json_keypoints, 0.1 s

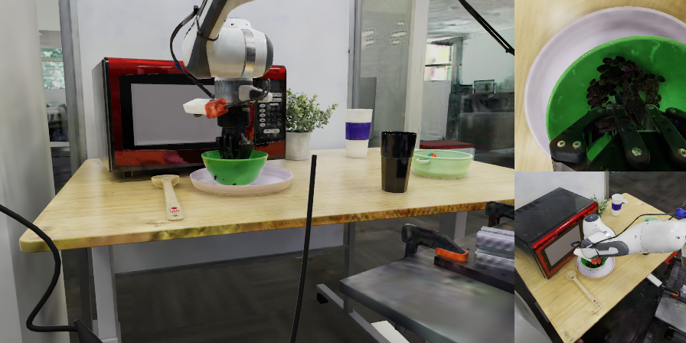R 625 213 25, 0 2 -100, 100 2 0, 20. Camera -178 673 219, 82 -54 -20, -55 -84 0
{"arm": {"points": [625.0, 211.6, 145.0, 605.1, 213.0, 25.0, 644.7, 213.9, 25.0]}}

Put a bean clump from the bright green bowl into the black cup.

{"arm": {"points": [621.3, 210.5, 146.1, 610.7, 210.8, 26.1, 631.1, 211.1, 26.0]}}
